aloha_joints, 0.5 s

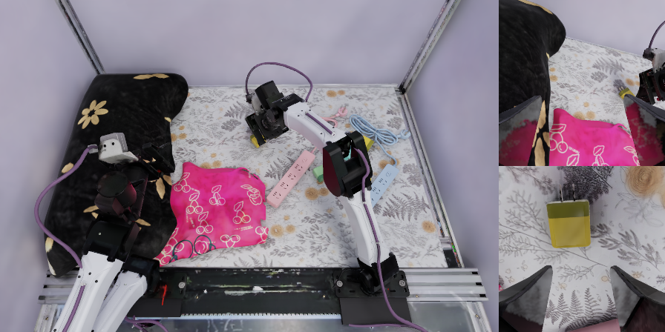R joints 30 138 120 -45 -1 -3, 472 -31 57, 39 25 -89, 54 -84 0, 59. L joints -15 31 35 -7 -13 -21, 270 267 296, 100 -1 -4, 0 -94 34, 87. Camera -178 19 964, 51 1 -86, 0 -100 -1
[-0.255, 0.535, 0.604, -0.119, -0.233, -0.366, 1.00, 0.515, 2.402, 2.089, -0.793, -0.023, -0.045, 0.68]

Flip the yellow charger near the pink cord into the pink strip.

[-0.255, 0.535, 0.604, -0.119, -0.233, -0.366, 1.00, 0.522, 2.395, 2.098, -0.781, -0.023, -0.057, 0.67]
